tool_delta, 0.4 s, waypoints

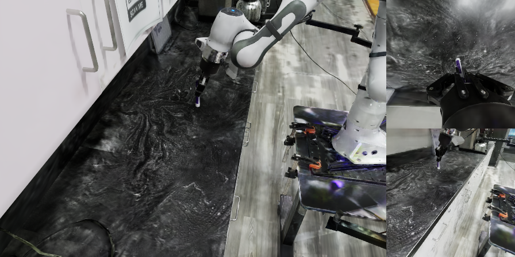R 20 694 1003, -30 95 6, -20 0 -98, 16. Camera 815, 0 66 75, 100 0 0

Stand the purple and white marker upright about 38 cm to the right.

R509338503501499499484
